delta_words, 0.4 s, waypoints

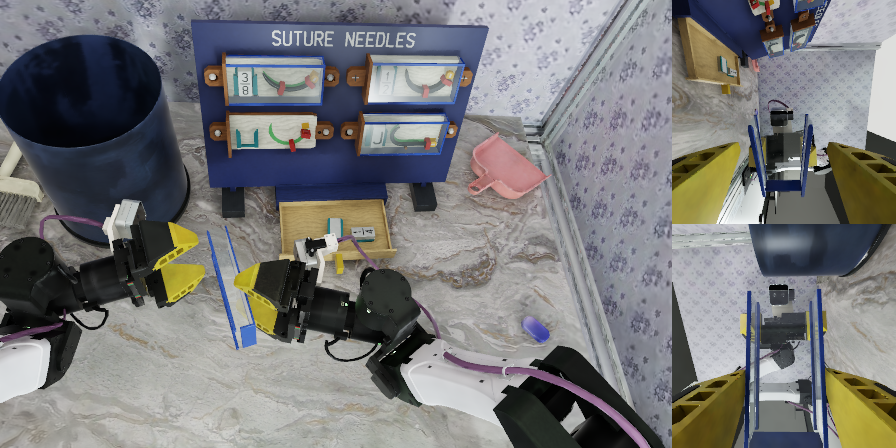R -49 642 272, -99 0 17, -1 100 -1, 70. L -121 638 320, 94 0 35, 0 -100 0, 85. Camera 841, 9 85 51, 99 -11 0

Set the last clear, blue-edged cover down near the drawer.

R right 12 down 10 away 4 cw 3 tipright 3 close 14 L left 19 down 4 near 18 tipnear 1 cw 1 open 1
